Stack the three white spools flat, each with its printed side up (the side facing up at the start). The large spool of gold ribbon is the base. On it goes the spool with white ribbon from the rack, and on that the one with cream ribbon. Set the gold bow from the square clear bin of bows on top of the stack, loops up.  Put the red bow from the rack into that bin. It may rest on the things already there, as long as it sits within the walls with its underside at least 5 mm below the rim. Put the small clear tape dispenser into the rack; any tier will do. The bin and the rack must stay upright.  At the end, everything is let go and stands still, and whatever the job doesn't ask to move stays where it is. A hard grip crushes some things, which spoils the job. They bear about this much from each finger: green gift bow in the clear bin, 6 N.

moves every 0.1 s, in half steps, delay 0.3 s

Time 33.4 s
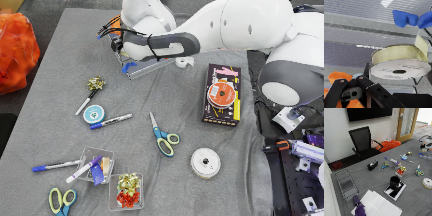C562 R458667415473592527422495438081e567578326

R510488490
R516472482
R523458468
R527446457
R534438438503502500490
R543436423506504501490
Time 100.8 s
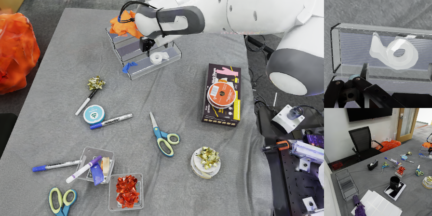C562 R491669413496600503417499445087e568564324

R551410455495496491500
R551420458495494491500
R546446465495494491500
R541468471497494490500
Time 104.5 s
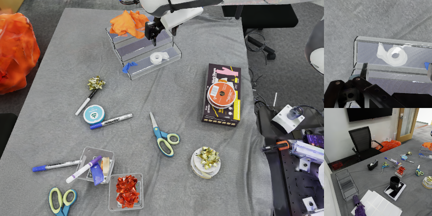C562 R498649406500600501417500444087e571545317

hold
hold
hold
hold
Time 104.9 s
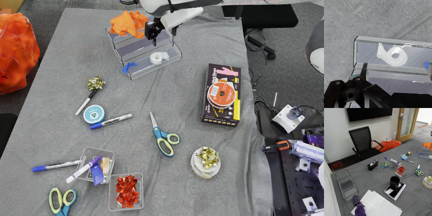C562 R498649406500600501417500444087e571545317

hold
hold
hold
hold
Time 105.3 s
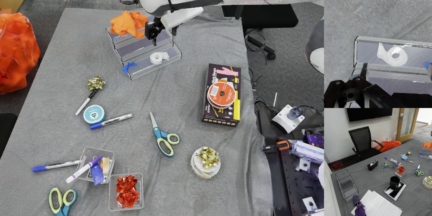C562 R499649406500600501417500444087e571545317

done
